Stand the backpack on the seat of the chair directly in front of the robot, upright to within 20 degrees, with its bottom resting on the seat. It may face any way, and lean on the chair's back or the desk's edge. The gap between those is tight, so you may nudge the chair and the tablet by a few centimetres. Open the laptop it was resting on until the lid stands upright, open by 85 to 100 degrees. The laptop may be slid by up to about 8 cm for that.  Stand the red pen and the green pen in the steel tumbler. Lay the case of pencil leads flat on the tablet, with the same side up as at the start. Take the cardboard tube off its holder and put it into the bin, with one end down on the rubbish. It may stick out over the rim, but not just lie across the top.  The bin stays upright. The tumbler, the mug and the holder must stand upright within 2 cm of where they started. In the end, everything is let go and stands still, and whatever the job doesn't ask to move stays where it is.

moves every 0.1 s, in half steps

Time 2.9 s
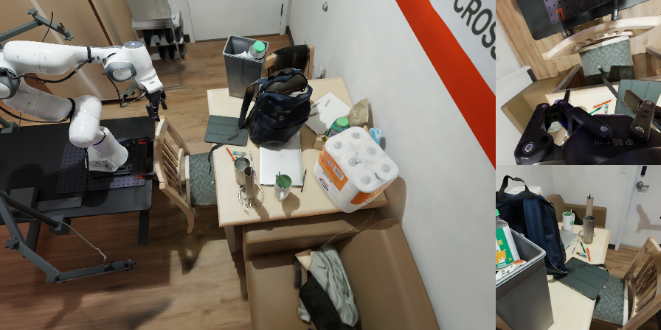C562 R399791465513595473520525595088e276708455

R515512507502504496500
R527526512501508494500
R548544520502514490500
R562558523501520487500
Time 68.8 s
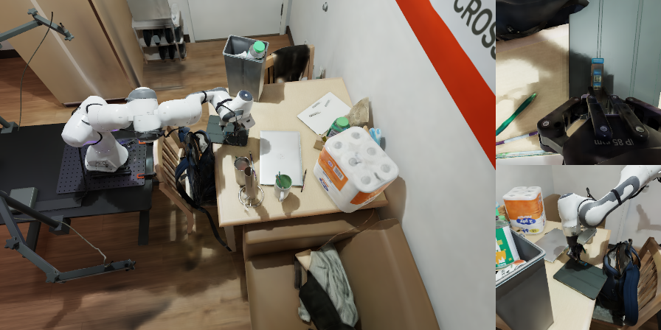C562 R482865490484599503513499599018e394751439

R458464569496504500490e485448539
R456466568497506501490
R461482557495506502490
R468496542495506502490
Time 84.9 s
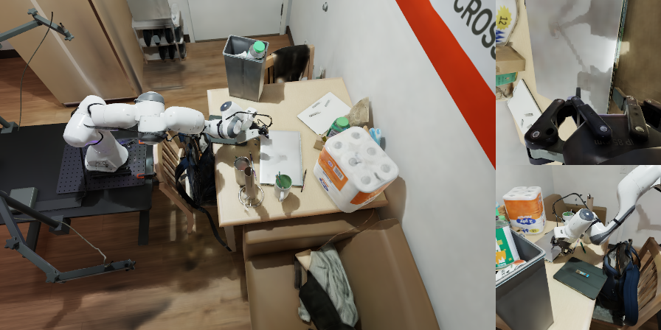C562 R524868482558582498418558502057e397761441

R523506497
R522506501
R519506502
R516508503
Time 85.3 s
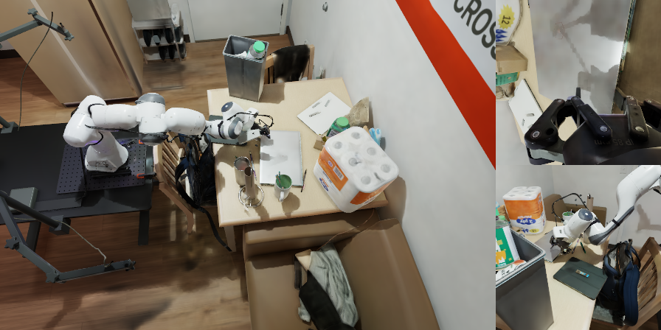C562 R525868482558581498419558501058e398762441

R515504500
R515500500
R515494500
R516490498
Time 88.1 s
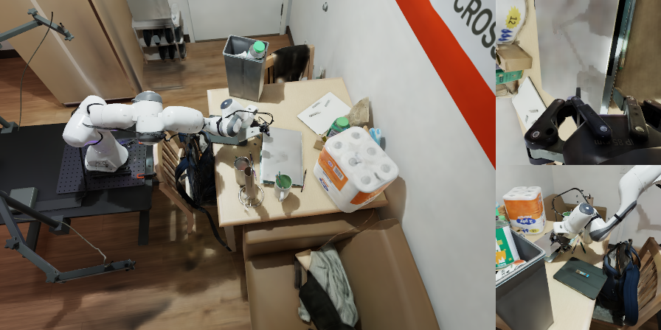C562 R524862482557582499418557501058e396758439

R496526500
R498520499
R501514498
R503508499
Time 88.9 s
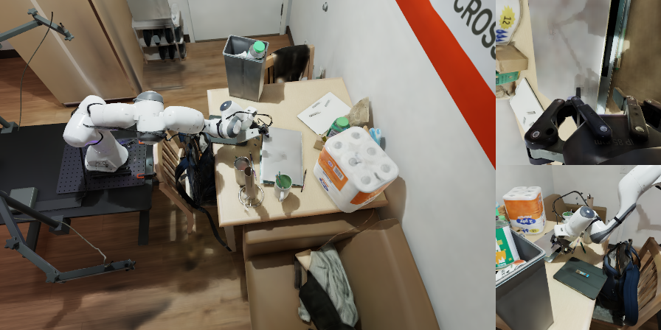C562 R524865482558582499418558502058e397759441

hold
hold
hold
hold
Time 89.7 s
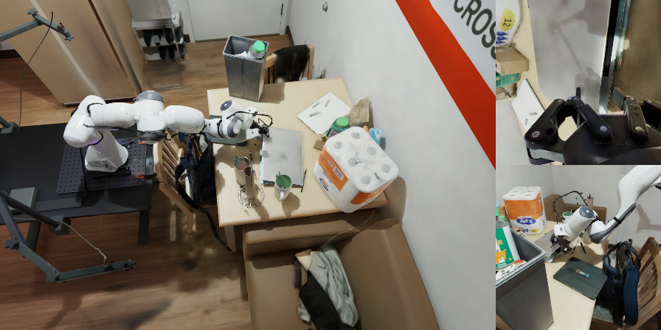C562 R524865482558582499418558504058e397759441

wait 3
R501500498
R505498498
R514498498498502499500
R523498497
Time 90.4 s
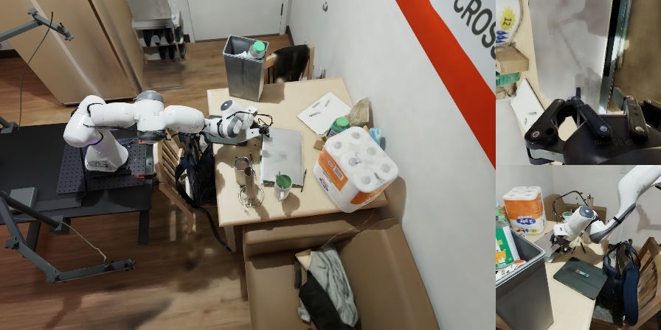C562 R524865482558582499418558504058e397759442

R530500496
R535504496499504502500
R537510497499506502500
R538512499499506502500
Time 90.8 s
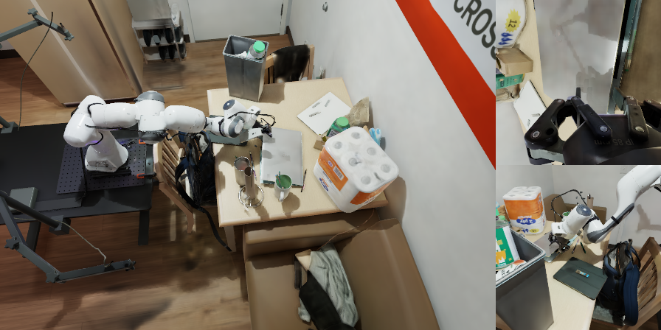C562 R528863481558582498419558504058e397761442

R532510501
R525506503
R520488500501504498500
R516470498
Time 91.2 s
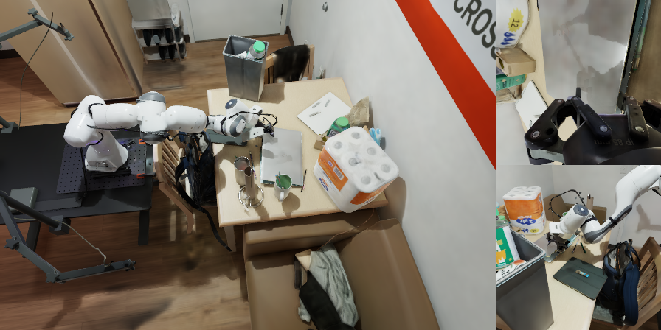C562 R531863482558581498419558505058e398763444

R515454496500504496500
R517434497499504493500
R527408494499504487500
R536386494499504482500
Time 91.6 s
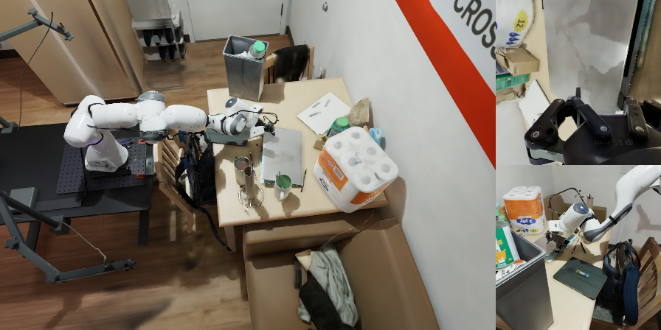C562 R532859482560580498420560505058e398762444

R545370492499504478500
R553366489499504473500
R562368489499504469500
R571372488498502466500
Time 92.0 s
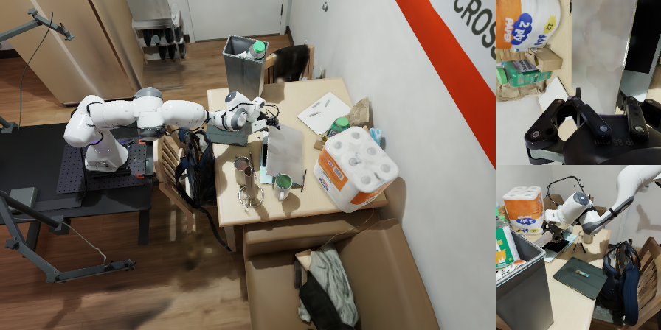C562 R538844482567574497426567505058e397757444

R578382487496502465500
R585390488496504465500
R589402487497504468500
R593414487498504471500
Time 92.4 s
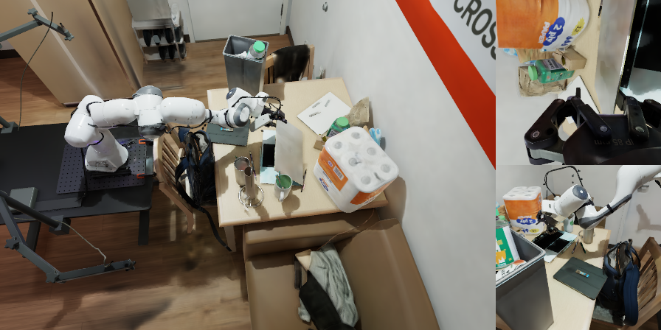C562 R547830481576565496435576504058e397758447

R586432488500504476500
R577446489500502480500
R557466491500502485500
R541480492502502490500
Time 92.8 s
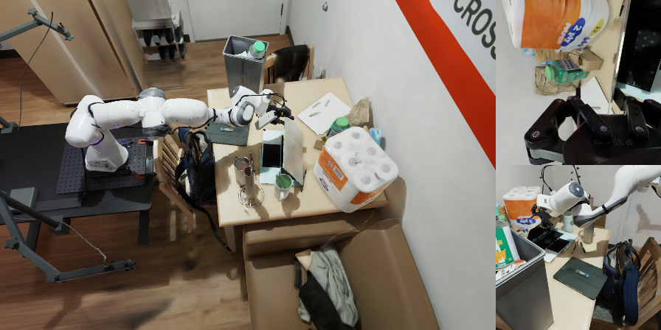C562 R555823480581559495441581503058e399764449

R527488493503502493500
R520494494
R516496494
R514498493
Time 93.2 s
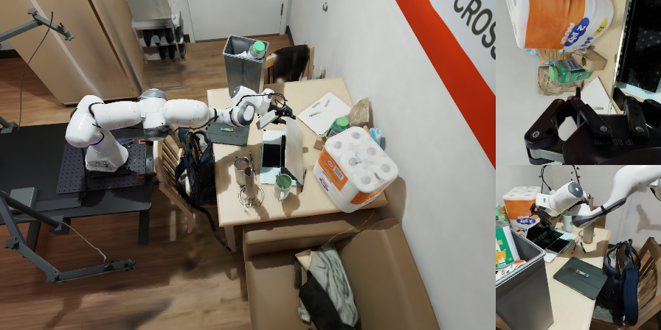C562 R557822480582558495442582503058e399766450

R511498494
R510500493
R505502494
R502504495
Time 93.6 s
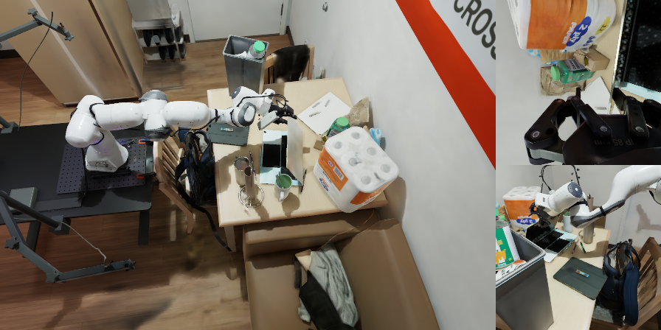C562 R559822480582557496443582505058e399769450

R498504495
R498502495
R497502497
R497500497
R497500497
R497500497
R497500497
R497500497
R497500497
R484494497
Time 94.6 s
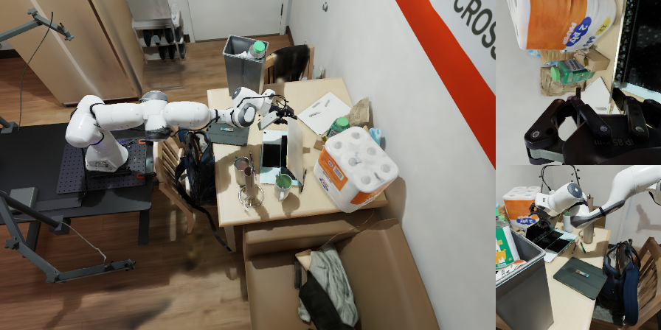C562 R559822480582557496444582504058e399769450

R470488498
R443476501
R419462501
R413460498
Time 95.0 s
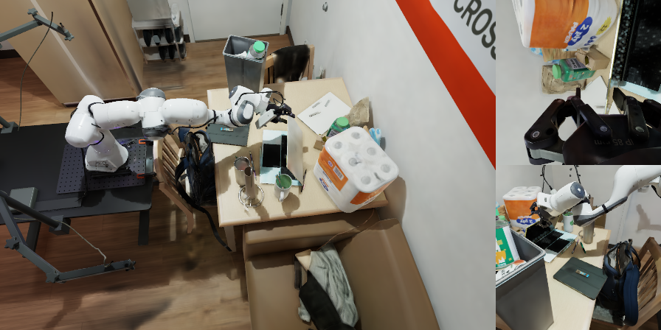C562 R555819481583555496445583503058e398761449

R398466489501502507500
R384474485500500511500
R397486486500500511500
R394508478497496521500
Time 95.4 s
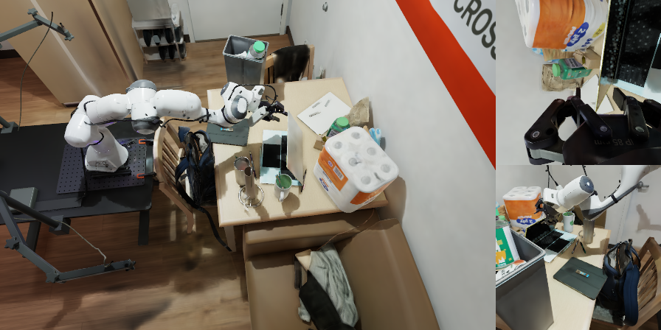C562 R545815480582557495443582501058e393746445

R394530472494492528500
R410534475495492526500
R412544476491488529494
R412550480490486531494
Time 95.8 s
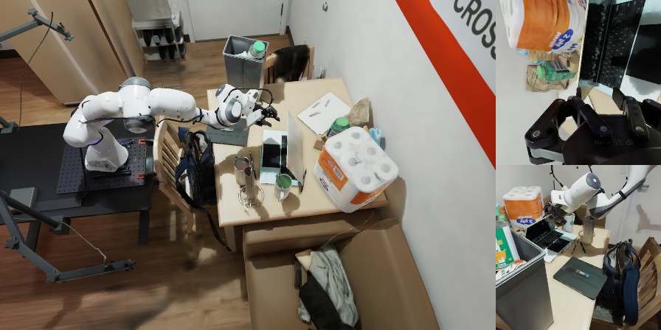C562 R534821475575566495434575493054e389739441

R421544484491486529500
R420548482488486532500
R418550478485486533500
R425542482485488528500
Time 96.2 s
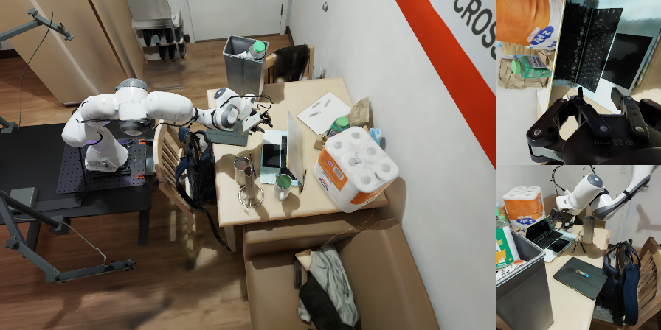C562 R525830472565576495425564482051e387736437

R423546481482488529493
R420548477482488531493
R428540481483488528494
R426542480483488528500
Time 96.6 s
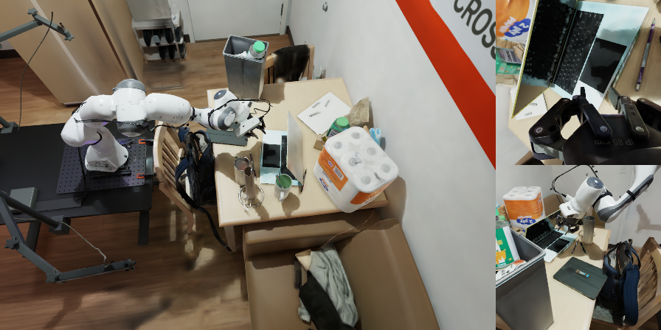C562 R517838468555583491419551471044e386735435

R423544476481486527500
R428538479483488523500
R427542478480488524492e485474509
R423544476478488525492
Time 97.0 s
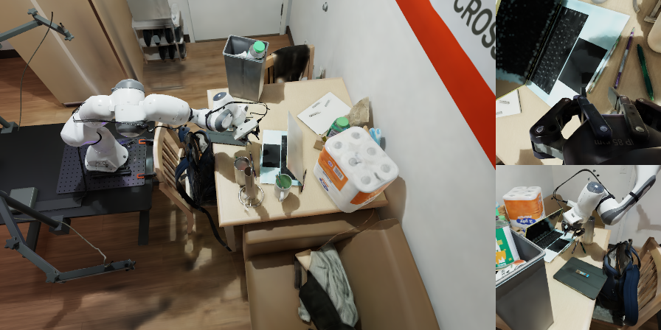C562 R508846464546587485417537459039e385734434

R431536478479490521495
R430538475478490521500
R429542472473488521500
R438534477475490517500
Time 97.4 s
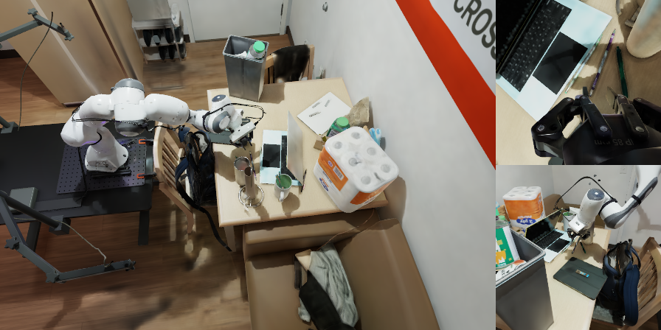C562 R498855460537590478416522450036e385734435

R442532478476488515492
R450524480475490511492
R456520480478490510494
R462514483480492506500
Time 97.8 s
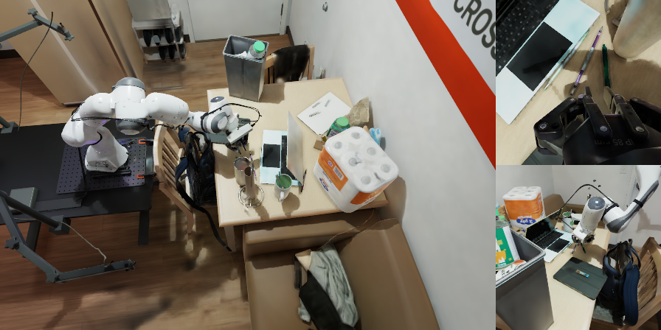C562 R491861457532590470418511444028e385734437

R469508486482492505500
R478500490488494503500
R482496492490496502500
R484496493491496500500
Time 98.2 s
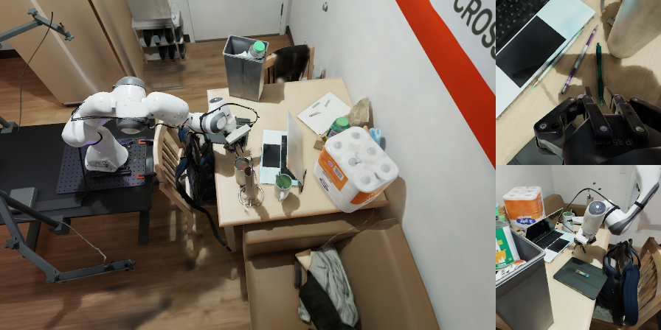C562 R488864455531589466419505441028e386734438

R484498493491496500500
R481500494490496502500
R481500494490498502500
R484498497491498500500
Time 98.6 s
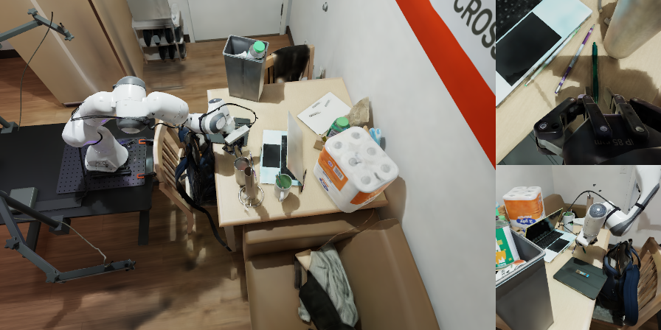C562 R486865454530588463420502439028e386734438

R489494500494498499500
R493492501
R496488500
R496488500
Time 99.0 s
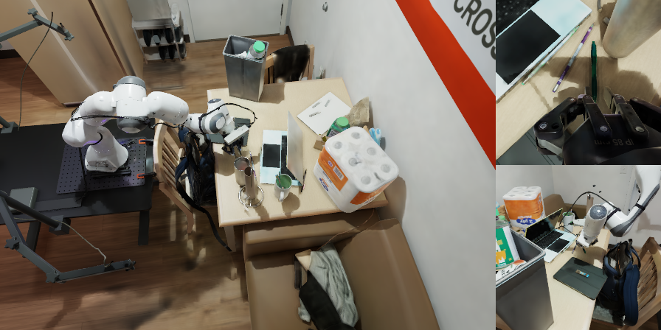C562 R486866454529588463421500439028e386734439

R496488500
R495488502
R497492503
R497496503
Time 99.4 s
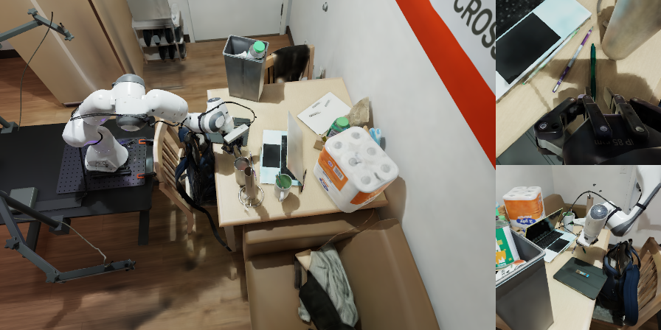C562 R485864453530587461422500438028e385733440

hold
hold
hold
hold
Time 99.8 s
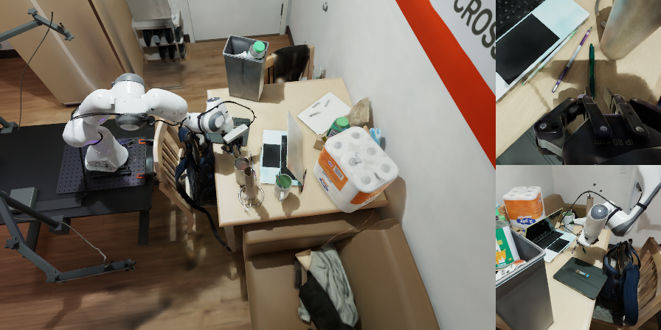C562 R485864453530587461421500439028e385732440

hold
R501502503
hold
hold
hold
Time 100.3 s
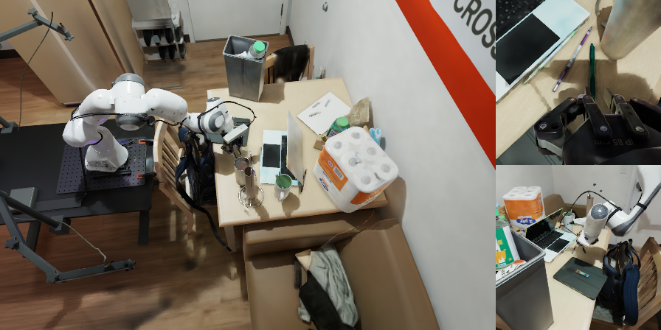C562 R485864454530587461421501439028e385732440

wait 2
R500510500
R500518500
R500532500
R502540501
R504544502
R509540504
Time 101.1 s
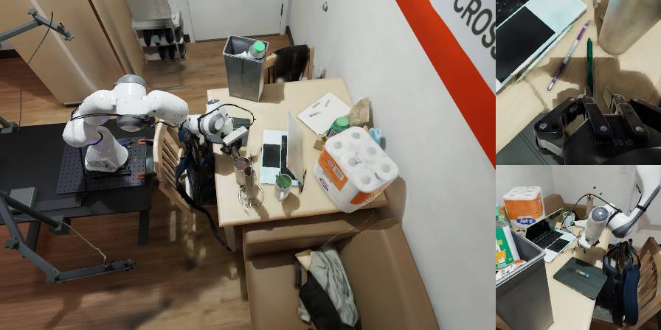C562 R483868453529588462420500440028e386734440

R514534504
R517528506
R520526505
R522524505
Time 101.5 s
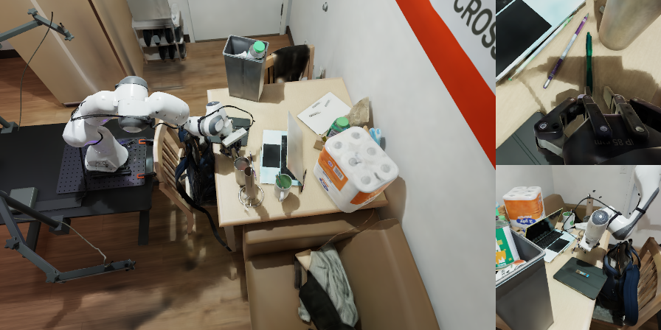C562 R482872453529588462420500440028e387735440

R523524504
R523524504
R523520504
R521516503
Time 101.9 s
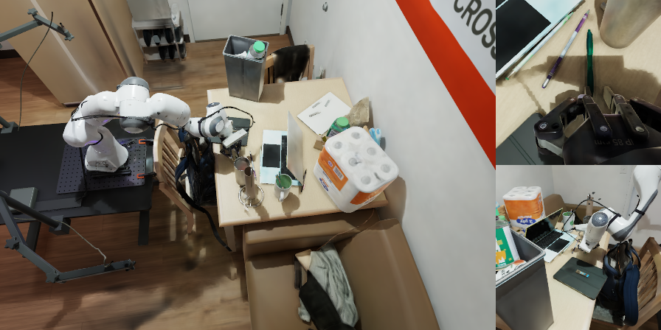C562 R482874453529588462420500440028e388737440

R521512503
R521510503
R520508505
R520508505
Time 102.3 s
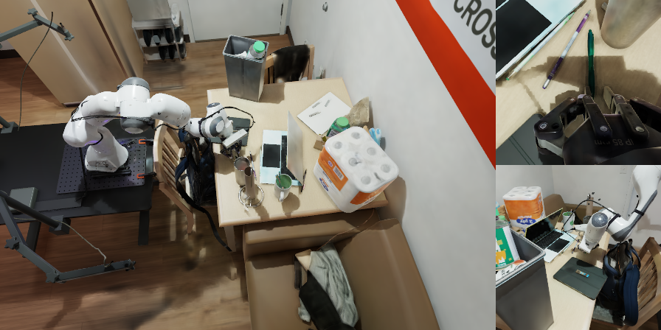C562 R483874453529588462420500439028e388737440

R516508503
R513508501
R506504501
hold
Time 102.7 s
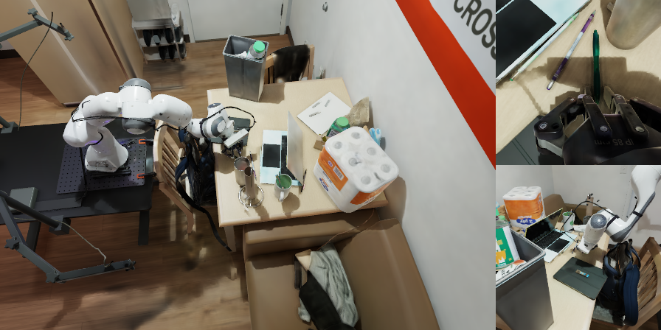C562 R485875454531587462421501439028e389739440

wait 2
R496500498
R496500498
R496500498
R496500498
R496500498
R496500498
R496500498
R496500498498500499472
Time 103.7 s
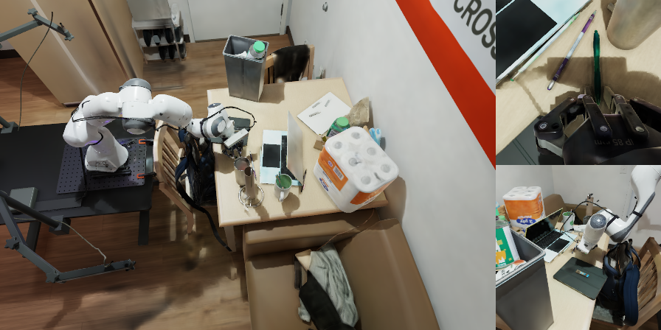C562 R485875454531587462421501439027e389739440

R496500498498500499472
R496500498500500500475
R496500500499500502485
R496500500499500502490
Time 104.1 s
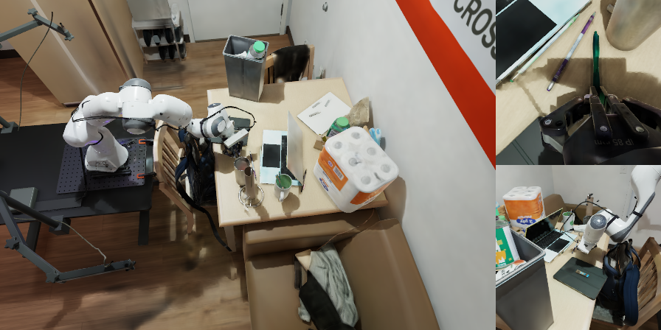C562 R485875454531587461421501439010e389739441

R496500500499500502490
R496500500500500500490
hold
hold
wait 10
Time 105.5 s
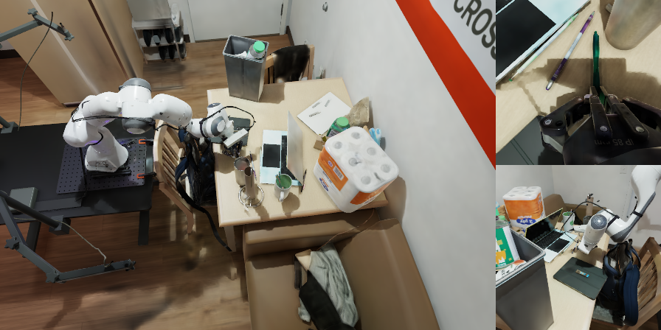C562 R485875454531587461421501439010e389738441

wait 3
R504488502
R505476502
R510450507500498500490
R516422509500496500490
R525408518496484498490
R531404525495474498490
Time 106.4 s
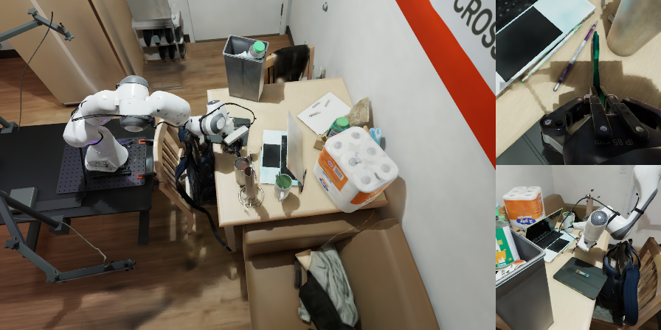C562 R487868455534586461423501436010e387735441

R535414529492462494490
R540426533490452493490
R544434533489446491490
R549436533490444489490
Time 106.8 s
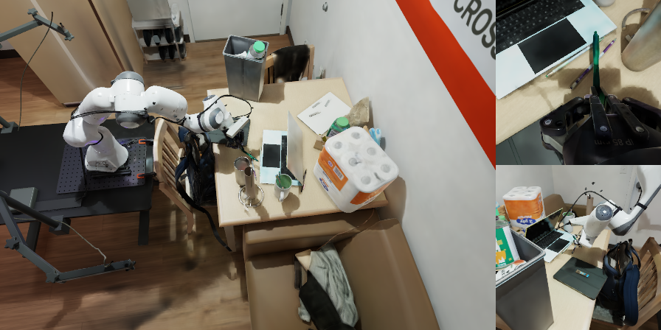C562 R492859460545583466438501421010e384731442

R551436532491444487490
R553434528489444486490
R554434526490444484490
R556432527490444484490
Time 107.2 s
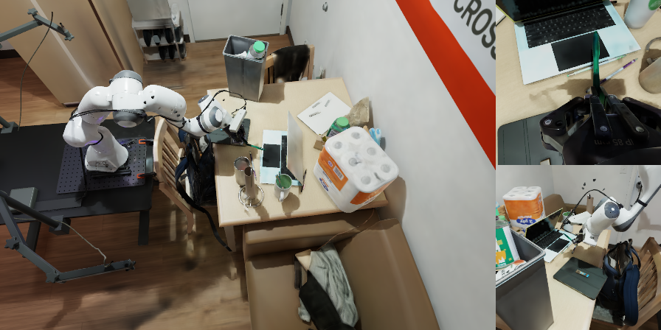C562 R497853466558578478462502407010e383729442

R561432525492446483490
R565430525493446481490
R581442515496458485490
R594452505497470488490
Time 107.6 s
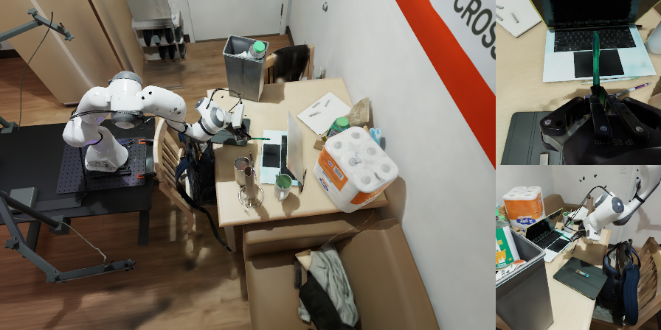C562 R503846470567574491485501401010e383729440

R601468500497482492490
R601482500499488493490
R592494500500494496490
R586498499e537558501
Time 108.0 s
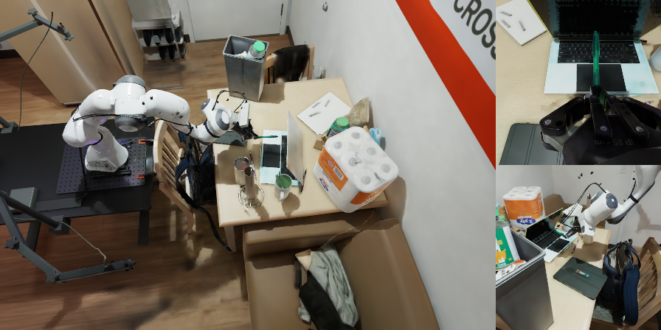C562 R512844469569572493490500400010e386733439

R583496500
R581492501
R581490501
R580488499
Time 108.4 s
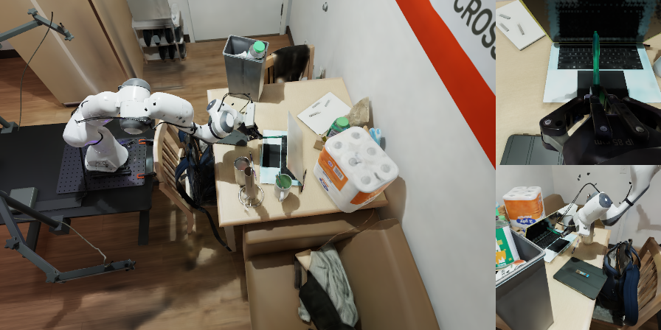C562 R519844469569572494490500400010e389738439

R577486495
R577484495
R574478496
R571474497
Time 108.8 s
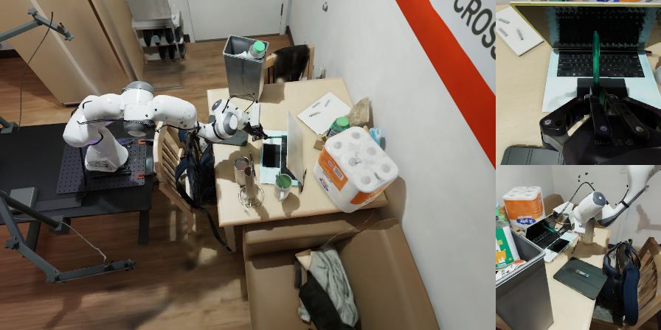C562 R525843468569572494491500400010e391742439

R571472497
R570472494
R569472492
R573468489
